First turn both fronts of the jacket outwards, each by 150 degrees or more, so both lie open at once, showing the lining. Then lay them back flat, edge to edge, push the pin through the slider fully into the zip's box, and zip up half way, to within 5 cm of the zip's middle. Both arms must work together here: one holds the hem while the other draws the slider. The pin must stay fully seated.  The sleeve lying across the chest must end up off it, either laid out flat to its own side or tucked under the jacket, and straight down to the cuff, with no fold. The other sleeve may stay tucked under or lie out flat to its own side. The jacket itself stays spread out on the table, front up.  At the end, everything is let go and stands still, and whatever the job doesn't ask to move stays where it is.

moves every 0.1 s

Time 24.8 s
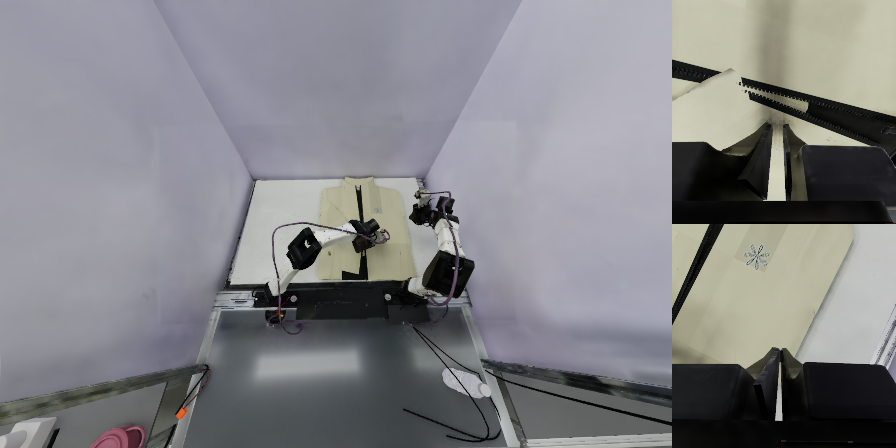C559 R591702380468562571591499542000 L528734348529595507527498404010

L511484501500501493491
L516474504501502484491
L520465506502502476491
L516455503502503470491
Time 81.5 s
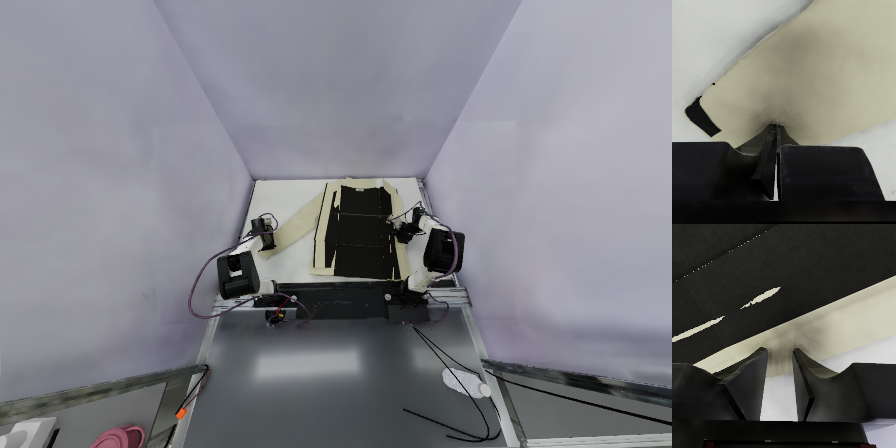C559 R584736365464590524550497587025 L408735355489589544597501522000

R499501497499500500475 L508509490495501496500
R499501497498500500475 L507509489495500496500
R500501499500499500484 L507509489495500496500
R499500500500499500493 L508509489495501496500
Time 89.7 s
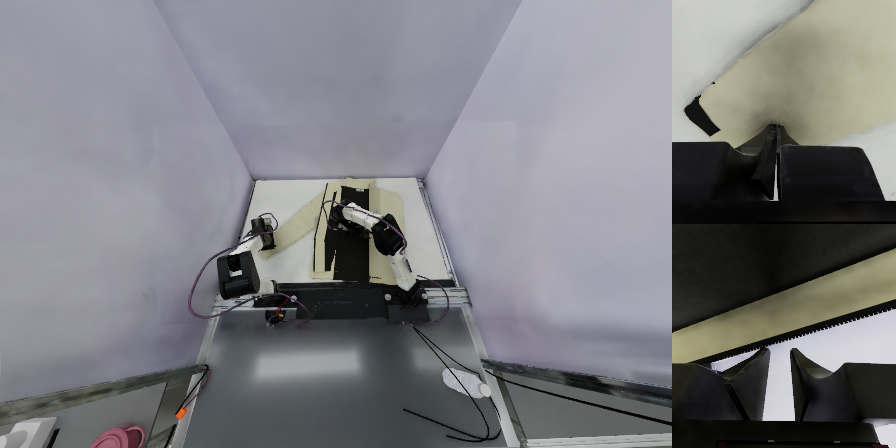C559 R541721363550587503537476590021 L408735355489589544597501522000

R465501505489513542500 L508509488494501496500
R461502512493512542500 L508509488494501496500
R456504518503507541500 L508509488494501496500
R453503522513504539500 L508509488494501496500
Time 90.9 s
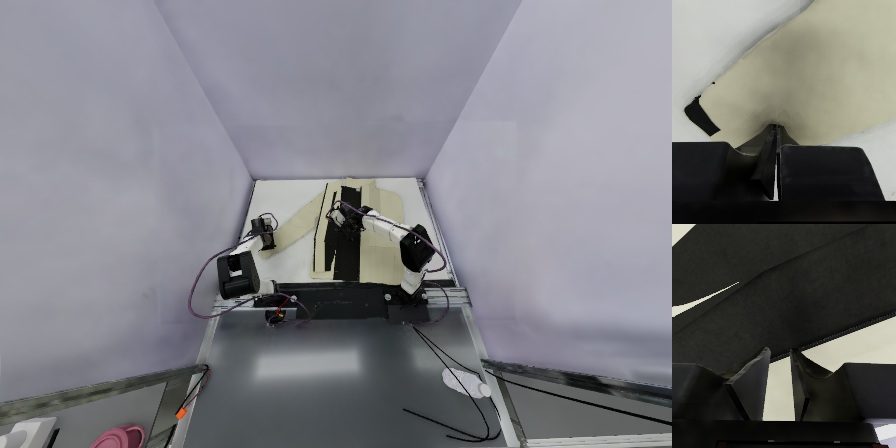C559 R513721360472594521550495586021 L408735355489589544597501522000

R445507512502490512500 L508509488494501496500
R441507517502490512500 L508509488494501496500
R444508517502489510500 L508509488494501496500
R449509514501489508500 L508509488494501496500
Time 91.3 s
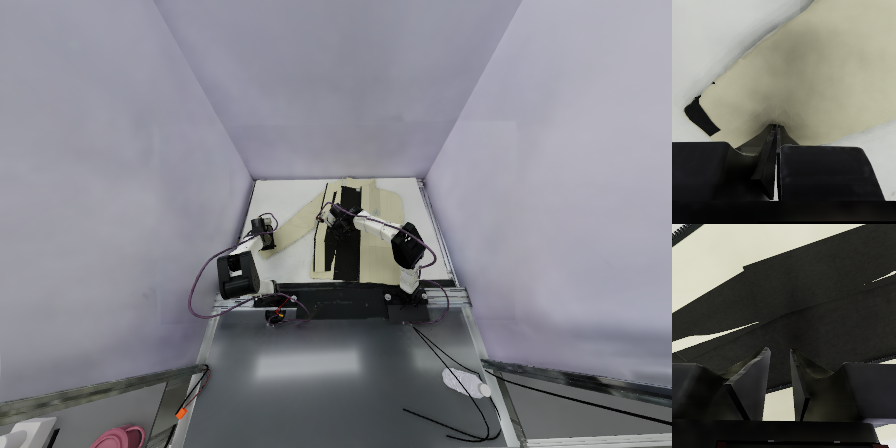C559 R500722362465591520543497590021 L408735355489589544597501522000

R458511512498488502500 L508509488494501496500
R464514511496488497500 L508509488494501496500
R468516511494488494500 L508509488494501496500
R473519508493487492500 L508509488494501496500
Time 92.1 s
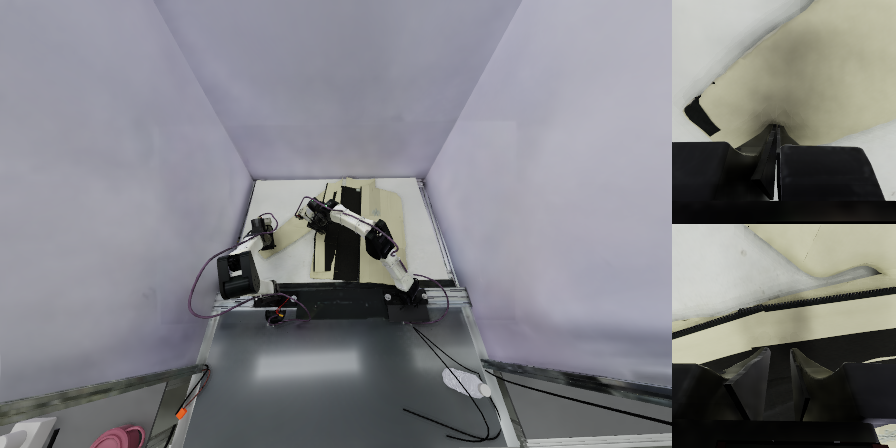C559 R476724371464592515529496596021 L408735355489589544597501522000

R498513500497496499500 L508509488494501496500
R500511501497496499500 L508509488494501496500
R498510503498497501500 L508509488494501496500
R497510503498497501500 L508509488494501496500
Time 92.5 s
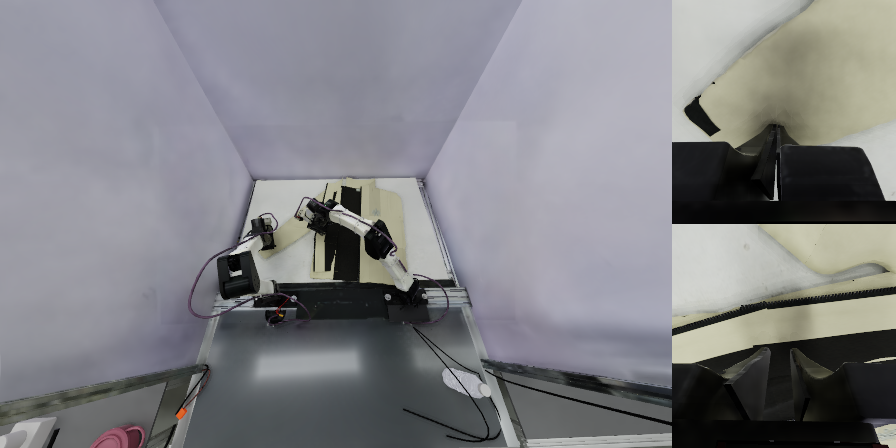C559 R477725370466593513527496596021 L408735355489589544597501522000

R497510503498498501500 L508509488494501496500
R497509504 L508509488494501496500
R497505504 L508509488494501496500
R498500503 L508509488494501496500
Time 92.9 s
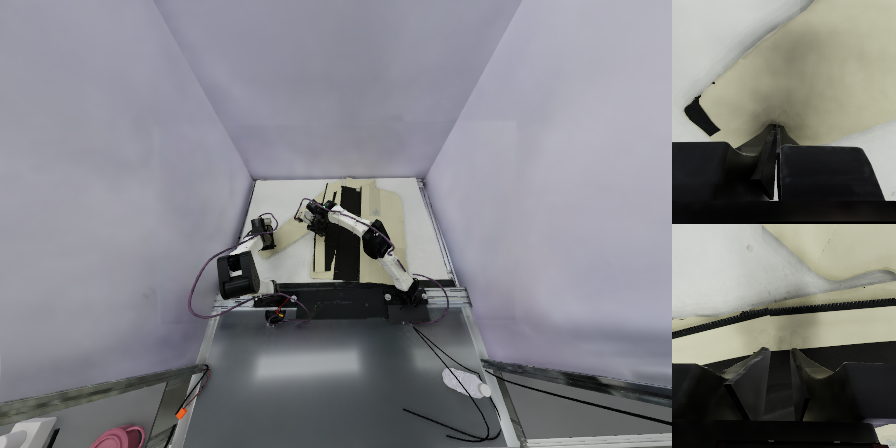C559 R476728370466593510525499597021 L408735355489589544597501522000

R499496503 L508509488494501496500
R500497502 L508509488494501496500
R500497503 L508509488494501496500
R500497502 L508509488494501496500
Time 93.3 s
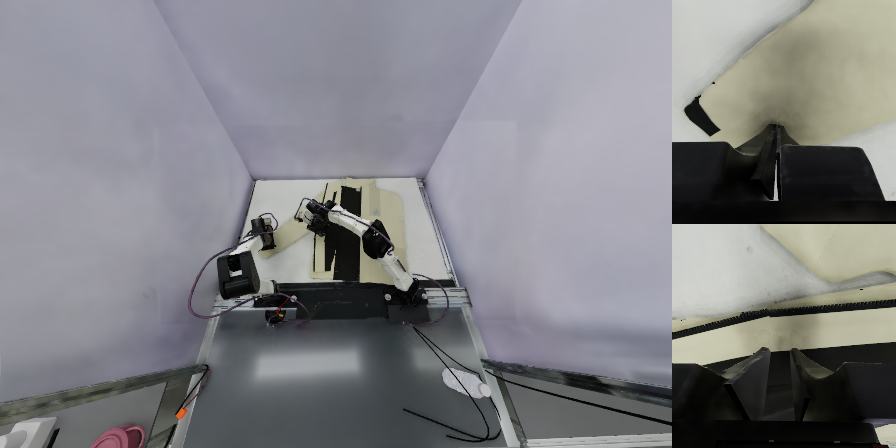C559 R476728370466593510525499597021 L408735355489589544597501522000

R500497502 L508509488494501496500
R500497501 L508509488494501496500
R499497501 L508509488494501496500
R499497501 L508509488494501496500
R499497501 L508509488494501496500
R499497501 L508509488494501496500
R499497501 L508509488494501496500
R499497501 L508509488494501496500
R500498501 L508509488494501496500
L508509488494501496500
L508509488494501496500
R497504503501500501500 L508509488494501496500
R494509506502500502500 L508509488494501496500
R494510506 L508509488494501496500
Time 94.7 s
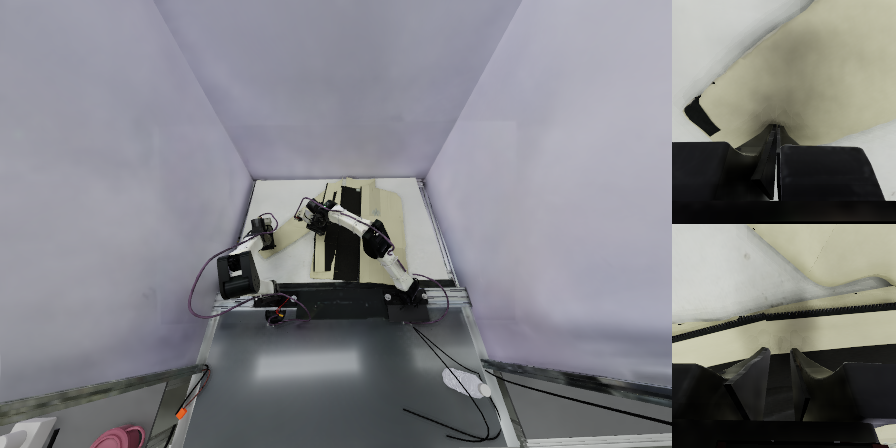C559 R475728372463592512525497597021 L408735355489589544597501522000

R496515504 L508509488494501496500
R499521502 L508509488494501496500
R502524500 L508509488494501496500
R504528498497500497500 L508509488494501496500
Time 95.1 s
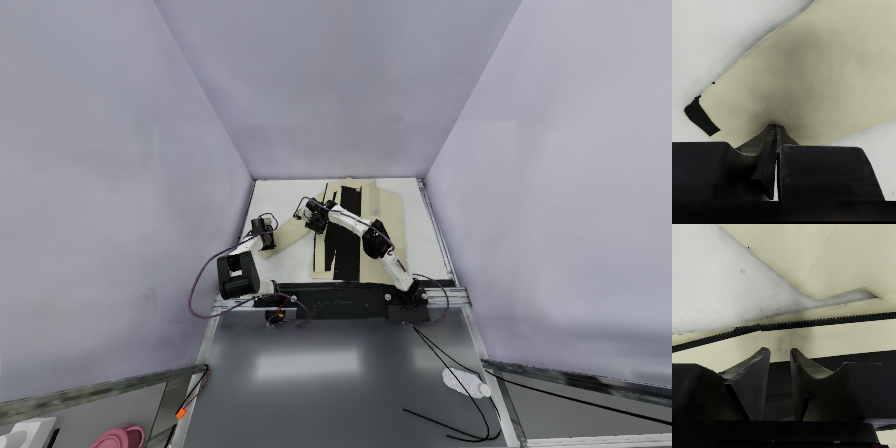C559 R472727373460591515525495597021 L408735355489589544597501522000

R507531496496500495500 L508509488494501496500
R507528496496500495500 L508509488494501496500
R508530494496500495500 L508509488494501496500
R509533493495500494500 L508509488494501496500
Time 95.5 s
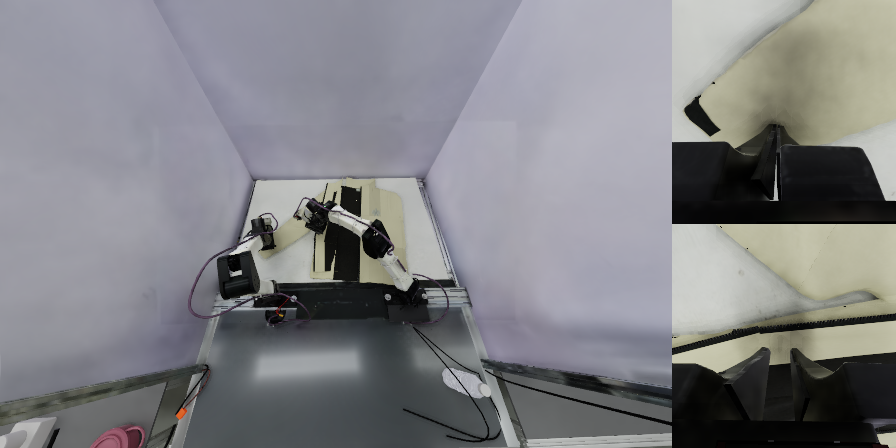C559 R472729374460590515525495597021 L408735355489589544597501522000

R510533492495500494500 L508509488494501496500
R509529493495500494500 L508509488494501496500
R509527493496500495500 L508509488494501496500
R508525494496500495500 L508509488494501496500
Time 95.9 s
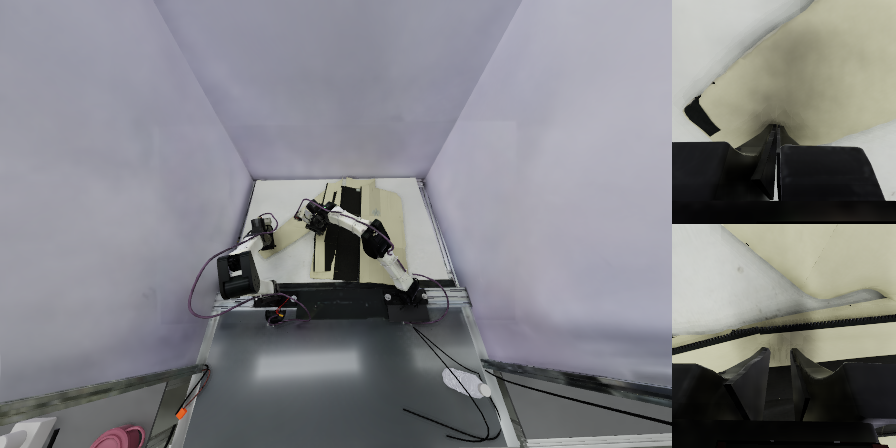C559 R473731373461591514525496597021 L408735355489589544597501522000

R508525494496500495500 L508509488494501496500
R507522495496500495500 L508509488494501496500
R507522495496500495500 L508509488494501496500
R507521495496500495500 L508509488494501496500
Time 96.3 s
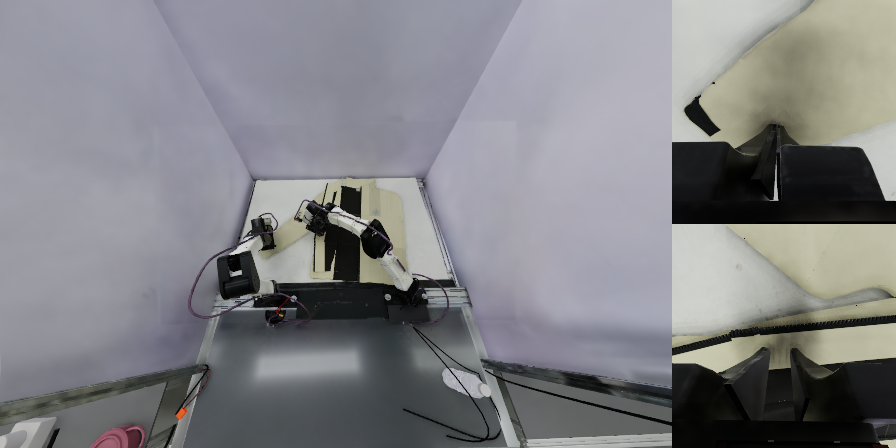C559 R473733373462592513525497597021 L408735355489589544597501522000

R506517495497500496500 L508509488494501496500
R506510496498500497500 L508509488494501496500
R504505497 L508509488494501496500
R504505497 L508509488494501496500
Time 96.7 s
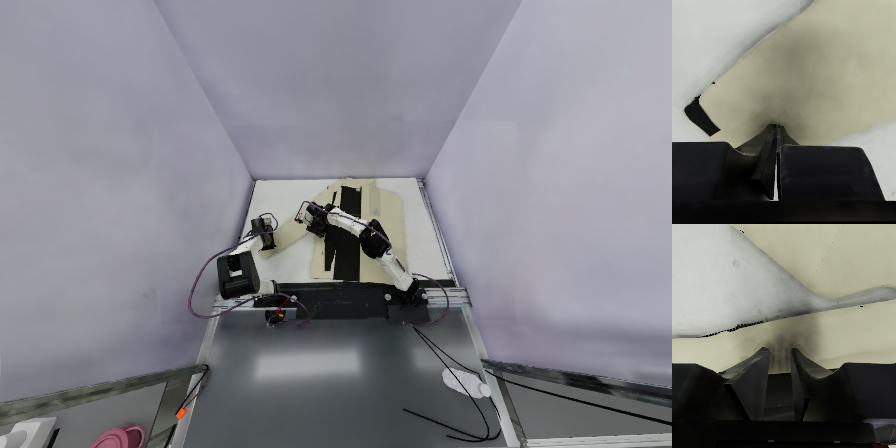C559 R474735372463592512525498597021 L408735355489589544597501522000

R504505497 L508509488494501496500
R504505497499500498479 L508509488494501496500
R504505497499500498479 L508509488494501496500
R504504496498500498487 L508509488494501496500
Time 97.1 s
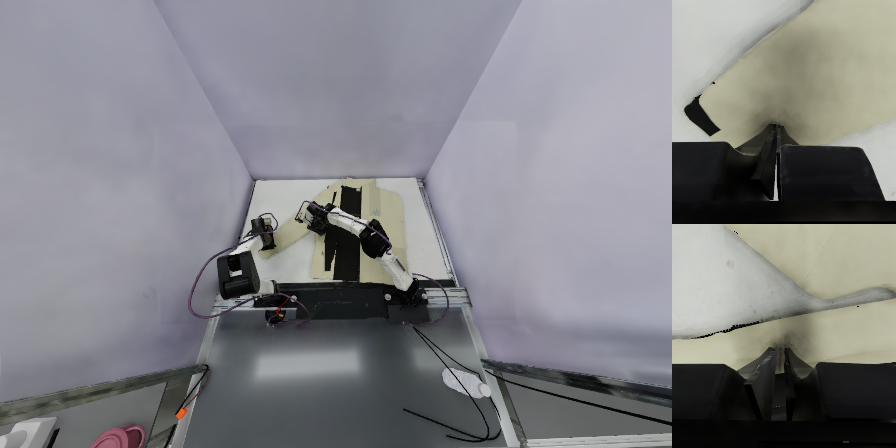C559 R474735374463592513525496597007 L408735355489589544597501522000

R504504493497500498494 L508509488494501496500
R503504492497499498494 L508509488494501496500
R503504493497499498494 L508509488494501496500
R503505492497500498494 L508509488494501496500
R503504493497500498494 L508509488494501496500
R503504493497500498494 L508509488494501496500
R503504493497500498494 L508509488494501496500
R503504493497500498494 L508509488494501496500
R503504493497500498494 L508509488494501496500
R503504493497500498494 L508509488494501496500
R503504493497500498494 L508509488494501496500
R504500492496499497494 L508509488494501496500
R506495493495499497494 L508509488494501496500
R497488499498499501494 L508509488494501496500
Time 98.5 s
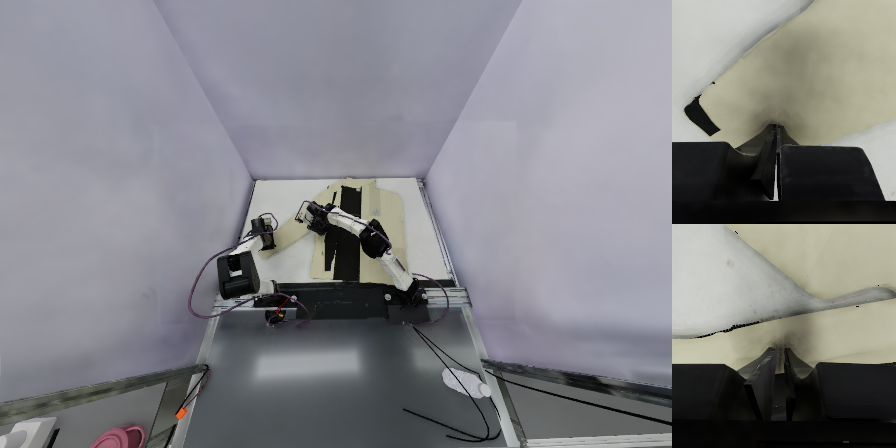C559 R474735374464592513525496597007 L408735355489589544597501522000

R489482505500499506494 L508509488494501496500
R486478508503499513494 L508509488494501496500
R483473510505498519494 L508509488494501496500
R485471509506498522494 L508509488494501496500
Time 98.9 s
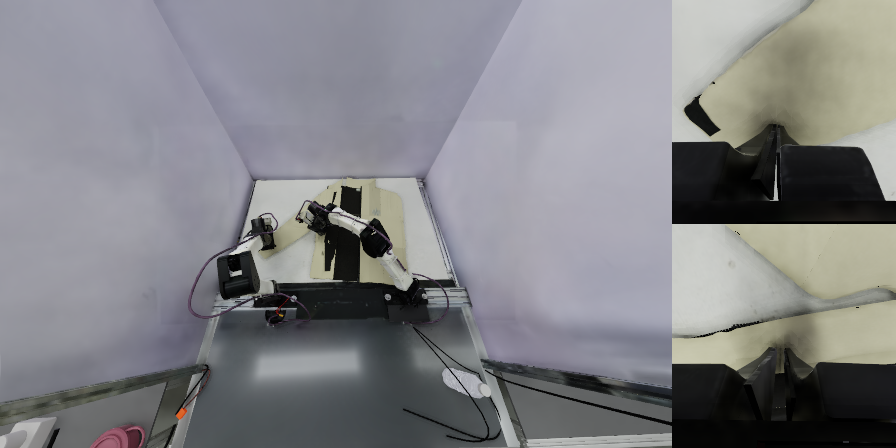C559 R474735374460591512525498597007 L408735355489589544597501522000

R487467508506499524494 L508509488494501496500
R488465507506498524494 L508509488494501496500
R488462507506498525494 L508509488494501496500
R491456506506498526494 L508509488494501496500
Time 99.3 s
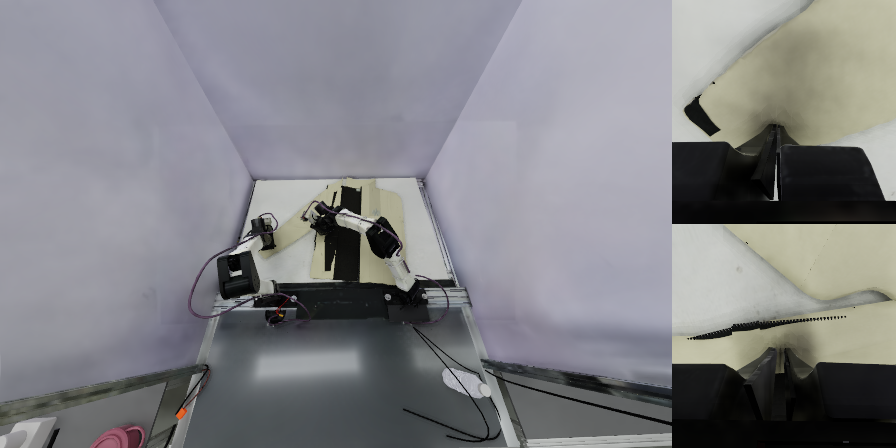C559 R474734374445583514524500597007 L408735355489589544597501522000

R494451505505498528494 L508509488494501496500
R499445504505498529494 L508509488494501496500
R503442503505498530494 L508509488494501496500
R507445502505498529494 L508509488494501497500
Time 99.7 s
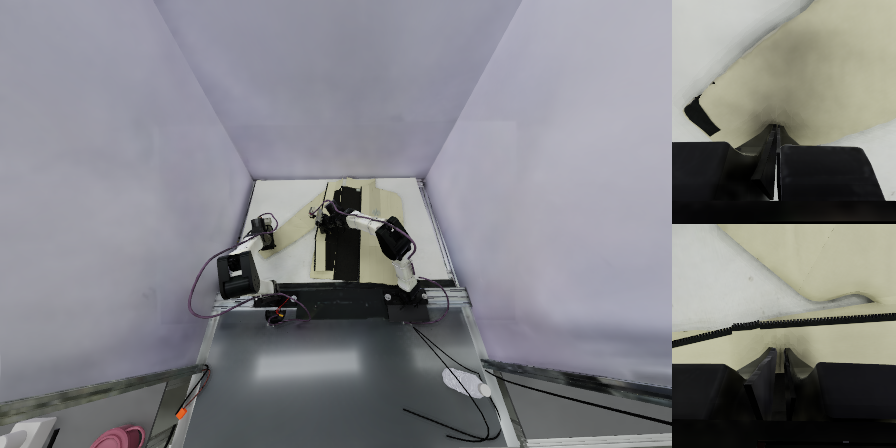C559 R476726373428568514523503597007 L408735355489589544597501522000

R509449502505499528494 L508509488494501497500
R510453502505499526494 L508509488494501497500
R511456502504499525494 L507509488494500497500
R513458502504499524494 L506509488494500497500
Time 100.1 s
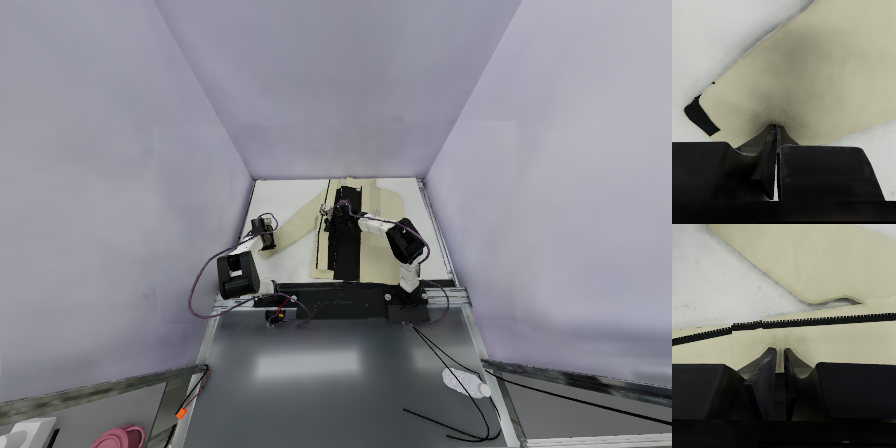C559 R481720373415551515521506598007 L408735355489589544598501522000

R515460501504499523494 L506509488494500497500
R516463501504500522494 L506509487494500497500
R516466501504500520494 L507509488494500497500
R516468501504500519494 L507509488494500497500
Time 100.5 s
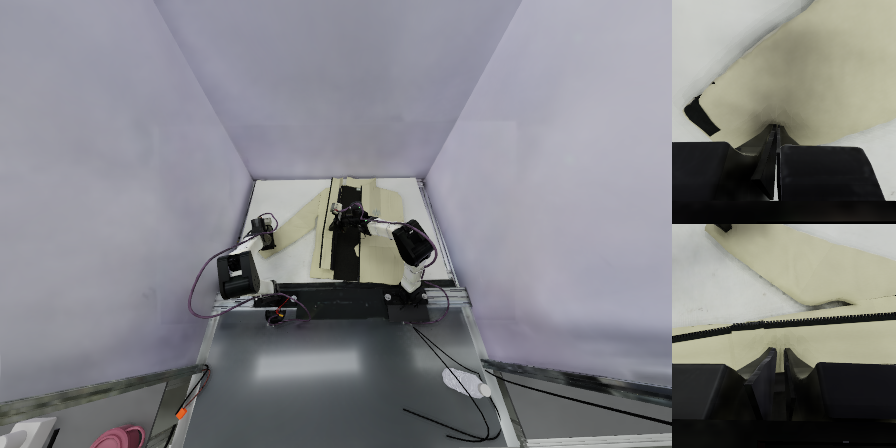C559 R487716372408536515519508598007 L408735355489589544597501522000

R516470501504500519494 L507509488494500497500
R516472501504500518494 L506509487494500497500
R517473501503500517494 L506509488494500497500
R516475501503500516494 L506509488494500497500
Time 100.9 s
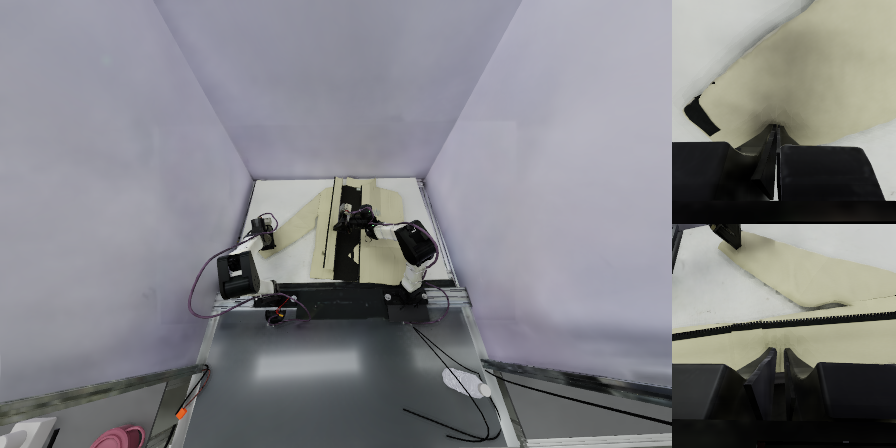C559 R493714372404522515518510598007 L408735355489589544597501522000

R516477501503500515494 L507509488494500497500
R516478501504501515494 L507509488494500497500
R515480501504500514494 L507509488494500497500
R515485502504500513494 L506509488494500497500
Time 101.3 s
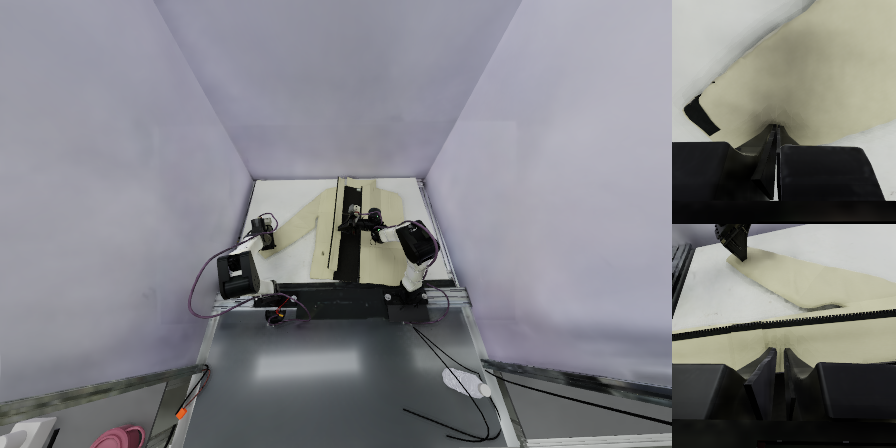C559 R499713371402512516517512598007 L408735355489589544597501522000

R515488502504500512494 L506509487494500497500
R515491502505500511494 L506509487494500497500
R516492501505499510494 L507509488494501497500
R512495502503500508494 L507509488494501497500
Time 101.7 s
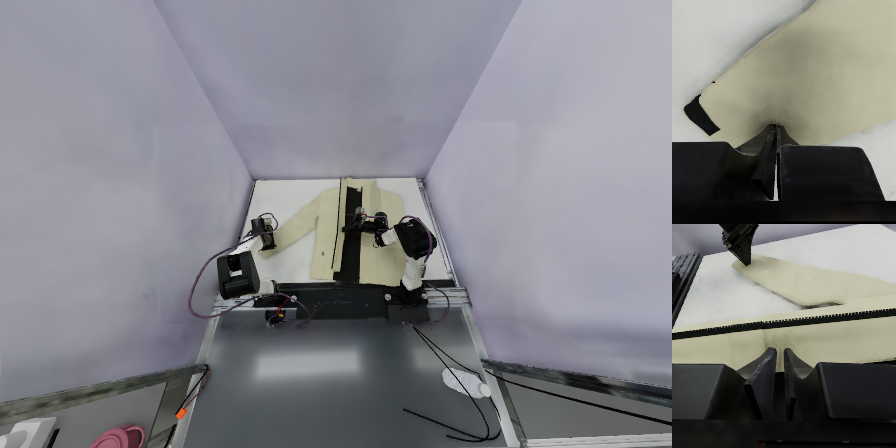C559 R504715370401504515516513598007 L408735355489589545597501522000

R509496503502501505494 L507509488494501497500
R506496504501501504494 L506509488494500497500
R505496504501502503494 L507509488494501497500
R505498505500502502494 L507509488494501497500
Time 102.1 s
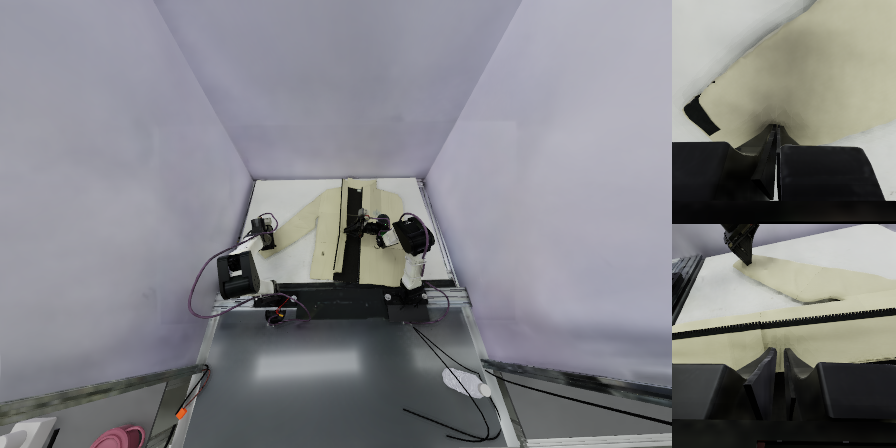C559 R506717370401502515516514598007 L408735355489589545597501522000

R504499505 L507509488494501497500
R504500505499502501494 L506509488494500497500
R504501505 L506509488494501497500
R504500505 L507509488494501497500
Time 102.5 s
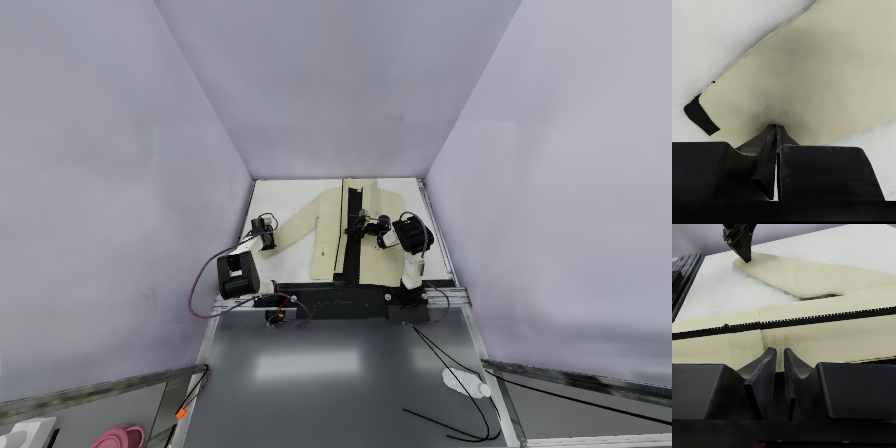C559 R507719369401502516516514598007 L408735355489589545597501522000

R502498506 L507509488494501497500
R501496506 L507509488494501497500
R501495506 L507509488494501497500
R501495506 L507509488494501497500
R500495506 L507509488494501497500
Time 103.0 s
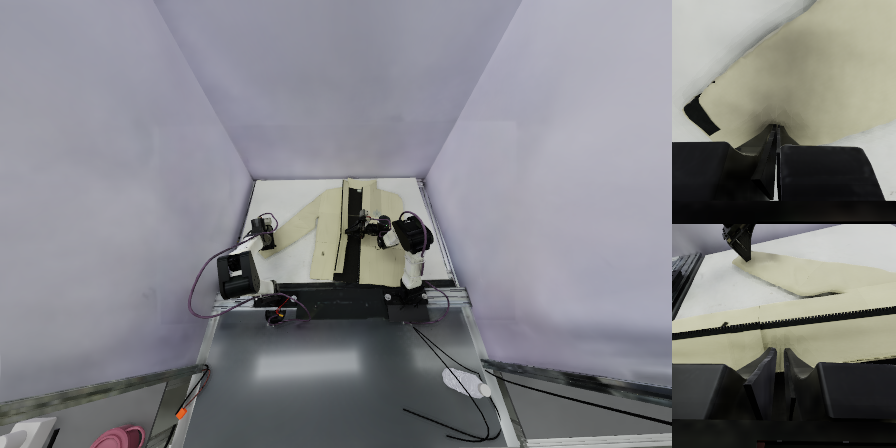C559 R508719369401502516516515598007 L408735355489589545597501522000

R500495505 L507509488494501497500
R500495505 L507509488494501497500
R500496505 L507509488494501497500
R500496505 L507509488494501497500
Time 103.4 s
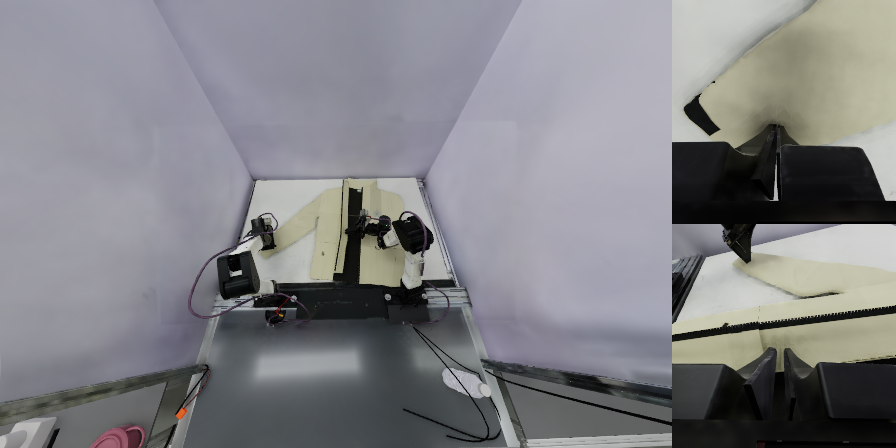C559 R508719370401502516516516597007 L408735355489589545597501522000

R500496505 L507509488494501497500
R500497505 L507509488494501497500
R500497504 L507509488494501497500
R500497504 L507509487494501497500
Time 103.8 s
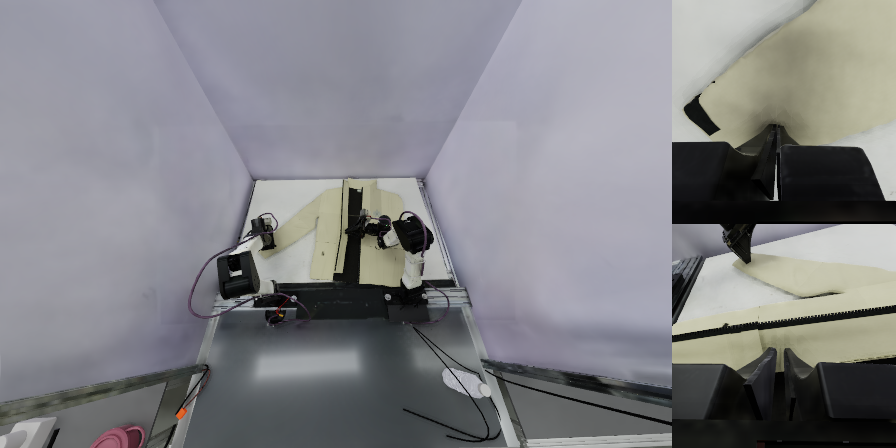C559 R508719370401502516516517597007 L408735355489589545597501522000

R500497504 L506509488494500497500
R500497504 L506509487494501497500
R500497504 L507509488494501497500
R500498503 L507509488494501497500
R500498503 L507509487494501497500
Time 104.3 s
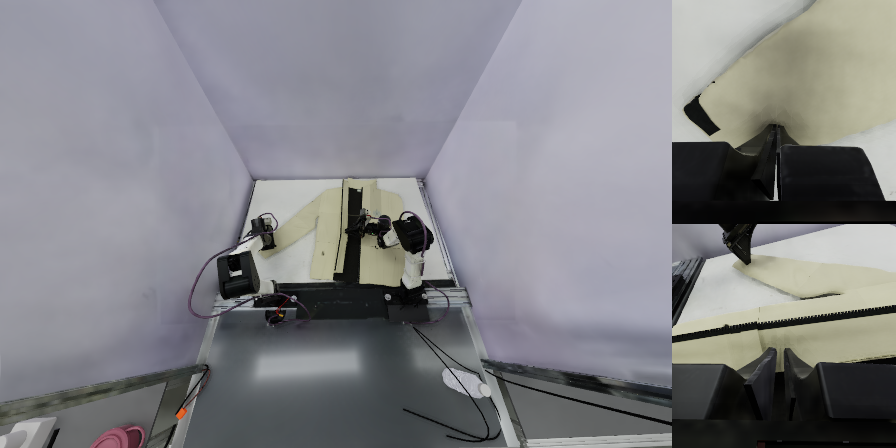C559 R508718370401501516516517597007 L408735356490589545598500522000

R500499503 L507509487494501497500
R500499502 L507509487494501497500
R500499502 L507509487494501497500
L506509487494501497500
L506509487494501497500
L506509487494501497500
R500499501501501500515 L506509487494500497500
R500499501501500500515 L506509487494500498500
R504508500498501498513 L506509487494500498500
